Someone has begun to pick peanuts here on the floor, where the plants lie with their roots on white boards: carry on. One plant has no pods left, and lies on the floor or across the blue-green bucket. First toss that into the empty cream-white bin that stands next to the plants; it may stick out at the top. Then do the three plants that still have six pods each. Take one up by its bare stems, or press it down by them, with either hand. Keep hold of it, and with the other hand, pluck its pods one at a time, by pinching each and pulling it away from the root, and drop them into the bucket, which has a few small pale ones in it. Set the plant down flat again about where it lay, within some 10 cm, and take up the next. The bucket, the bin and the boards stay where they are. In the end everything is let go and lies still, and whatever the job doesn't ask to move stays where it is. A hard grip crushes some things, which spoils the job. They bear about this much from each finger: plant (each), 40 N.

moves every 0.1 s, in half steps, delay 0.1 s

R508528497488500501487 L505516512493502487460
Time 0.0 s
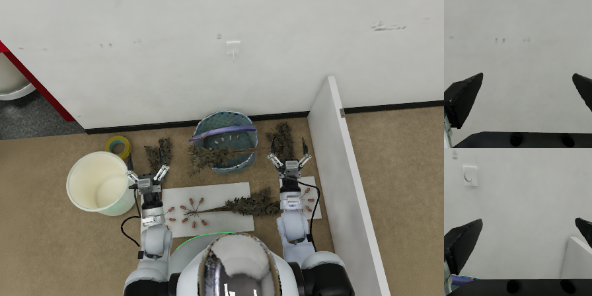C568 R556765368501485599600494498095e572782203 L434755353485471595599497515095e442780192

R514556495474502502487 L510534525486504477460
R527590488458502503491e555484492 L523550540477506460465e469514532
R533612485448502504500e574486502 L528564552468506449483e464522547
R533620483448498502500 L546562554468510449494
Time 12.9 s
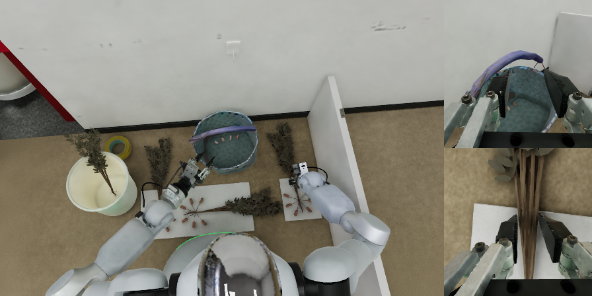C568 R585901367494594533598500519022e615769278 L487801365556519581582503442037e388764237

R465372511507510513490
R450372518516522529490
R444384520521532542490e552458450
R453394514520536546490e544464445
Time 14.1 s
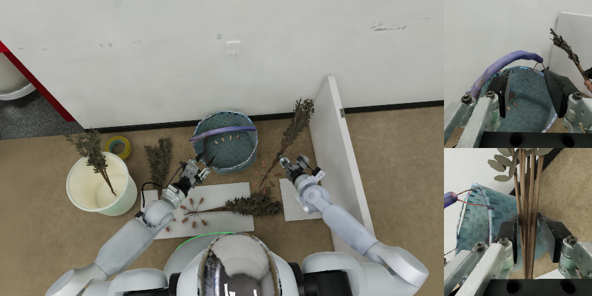C568 R556836379469550581556578472022e626765248 L487801365556519581582503442037e388764237

R438410529522538552490
R437414535522540550490
R433420537520540550490
R433432537518536548490
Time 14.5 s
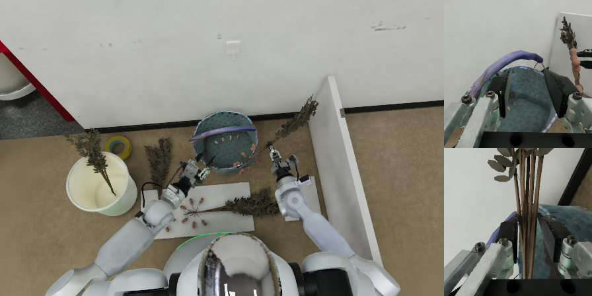C568 R546822385479530593522594474022e612778241 L487801365556519581582503442037e388764237

R439438541519536544490
R457456533514528531490e378552496
R464470523510518523490e404534498
R489484515505510512490
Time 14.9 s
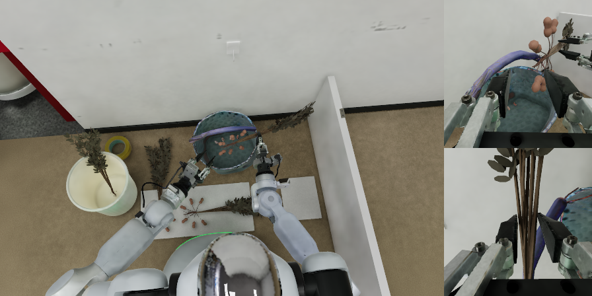C568 R535812391493516599492598484022e589790240 L487801365556519581582503442037e388764237

R497494508
R504492504
R502492504
R502492504
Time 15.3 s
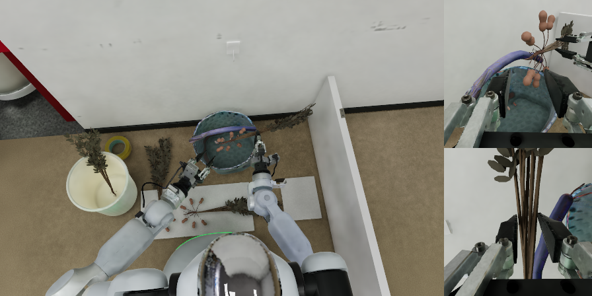C568 R534811392496515599488598485022e584792240 L487801365556519581582503442037e388764237

R500492504
R500494502
hold
hold
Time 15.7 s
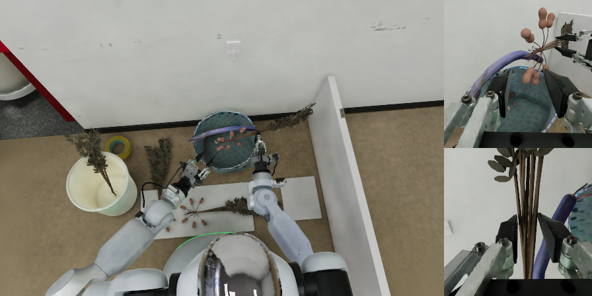C568 R534810392496514599488598485022e584792240 L487801365556519581582503442037e388764237

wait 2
L515482519
L529464536
L540454553
L543462560
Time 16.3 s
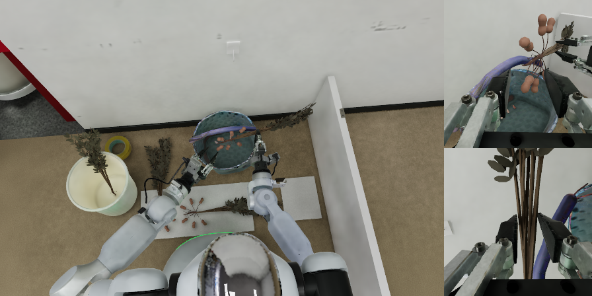C568 R534810392496514599488598485022e584792240 L492797370556520580581503442037e391768241

L538484555
L530500549
L514508527498500500463
L503504510498500500463
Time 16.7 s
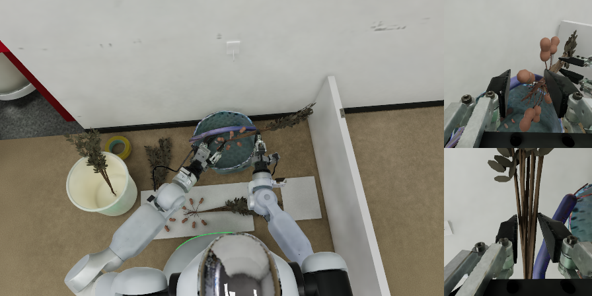C568 R534810392496514599488598485022e584792240 L498795378556519580582503442032e396773248

L498502504500500500474
L498502502500500500484
L498502502500500500485
L498502502500500500485
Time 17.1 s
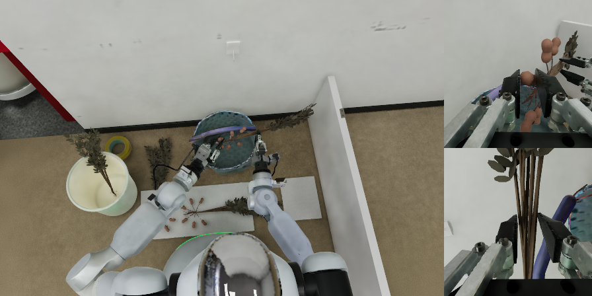C568 R534810392496515599488598485022e584792240 L499795379557519580581503442016e396773249

L490496499
L482488497
L476482494
R504502500 L474478494
R504502500 L469474512
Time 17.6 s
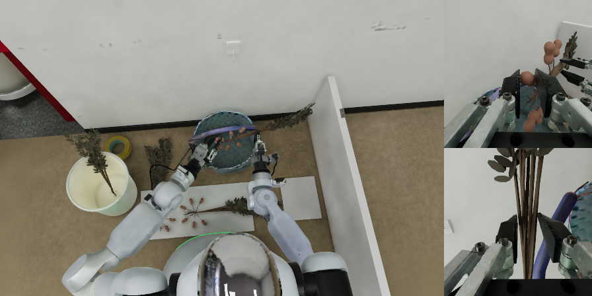C568 R533810392495514599488598485022e584792240 L495793378557519580581502442016e394771249

R504502500 L462470529
L470480528502500500515
L483498515502498502515
L498506500500500500513
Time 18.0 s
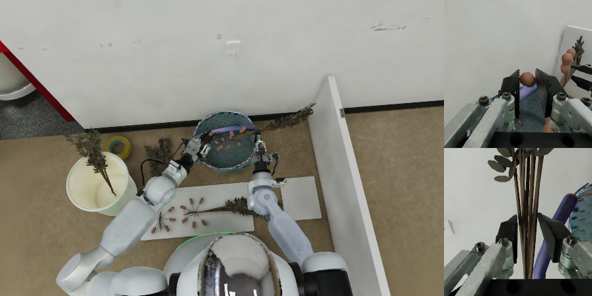C568 R534810392496514599488598485022e584792240 L490789382557519580581503442021e392768249

hold
hold
hold
hold
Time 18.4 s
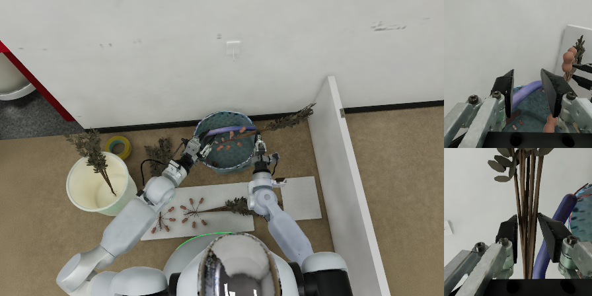C568 R534810392496514599488598485022e584792240 L490789382557519580581503442030e392768249

hold
L529502490500500500506
L558502480500500500506
L588502479500502500505
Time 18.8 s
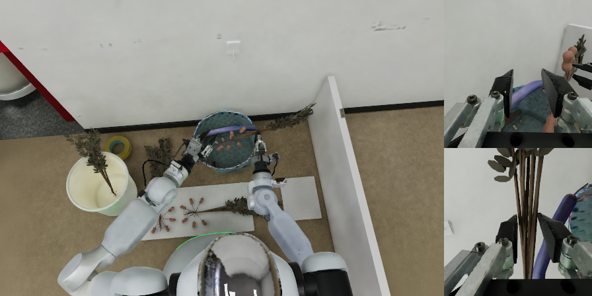C568 R534810392496514599488598485022e584792240 L493790381556519581582503443032e394770250

L593502487
L573500512
L548502530
L516504527500498500465
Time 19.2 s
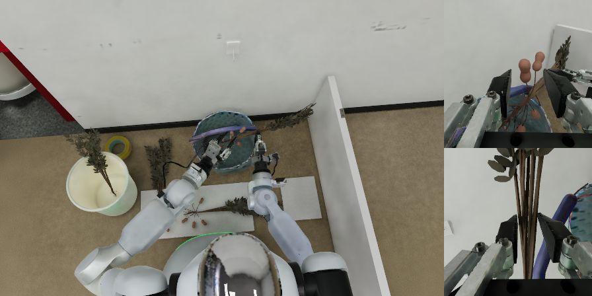C568 R534810392496514599488598485022e584792240 L509791382557519580581503442035e402776254

L505500510500500500465
L500498502500500500475
L500498502500500500488
L500498502500500500488
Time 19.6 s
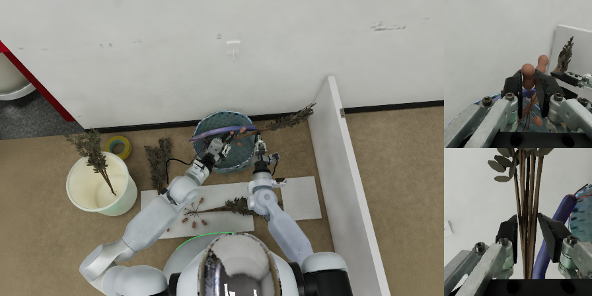C568 R534810392496514599488598485022e584792240 L509792383557519580581503442013e404777256

L500498502500500500488
L500488502
L498476502
L498466504
L498460504
L459468507e479488486
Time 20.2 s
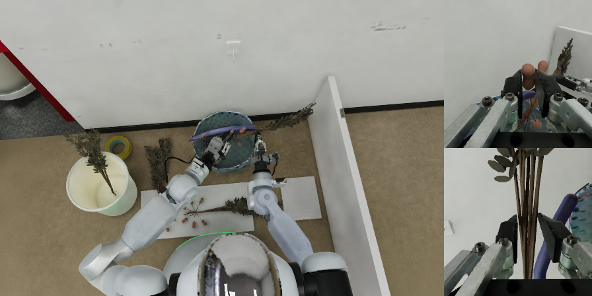C568 R534810392496514599488598485022e584792240 L509787383557520580581502442013e402776256

L419478508e460474473
L411488511
L433490507
L468498501502500500518
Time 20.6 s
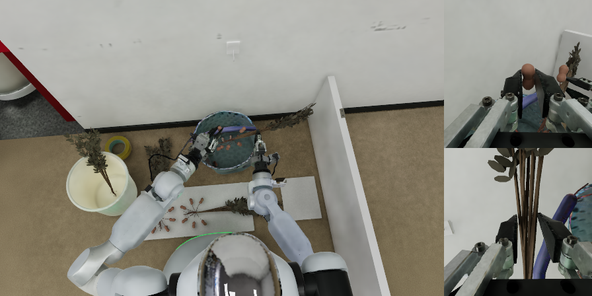C568 R534810392496514599488598485022e584792240 L497784385557519580581502442013e397773253

L488506501502500500518
L498510498500500500515
L500506498498500500505
hold
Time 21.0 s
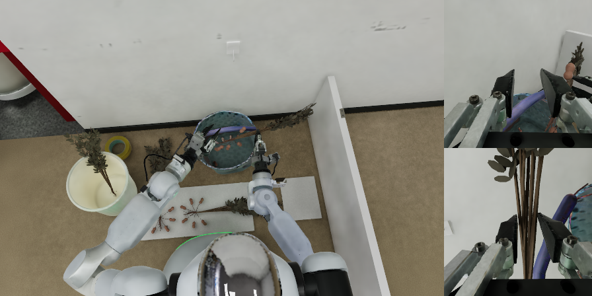C568 R534810392496514599488598485022e584792240 L494784385557519580581503442029e396771252

hold
hold
hold
hold
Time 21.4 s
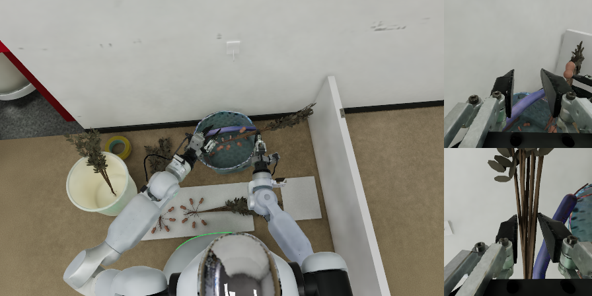C568 R534810392496514599488598485022e584792240 L494785385557519580581503442029e396771252

hold
hold
hold
L524510498500500500507
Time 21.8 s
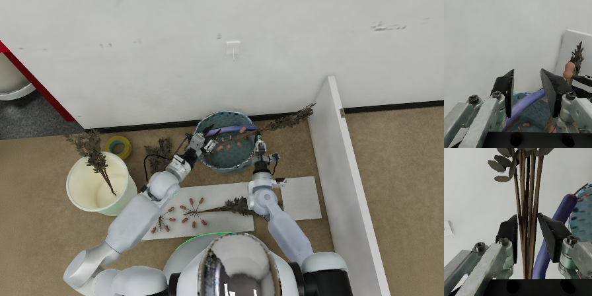C568 R534810392496514599488598485022e584792240 L494784385557519580581502442029e396772252

L547518494502500500507
L585534487500500502505
L605542486
L601536496
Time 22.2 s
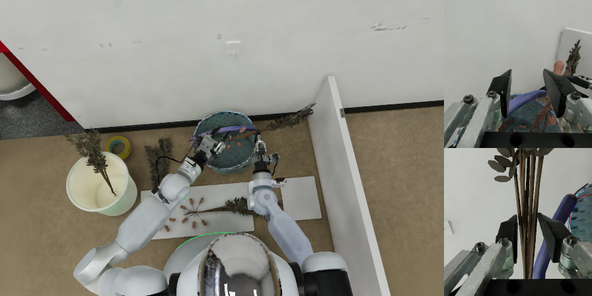C568 R534810392496514599488598485022e584792240 L505788384556519581582504443035e402776255

L575530514
L544520532
L531514535
L512508525502500500465
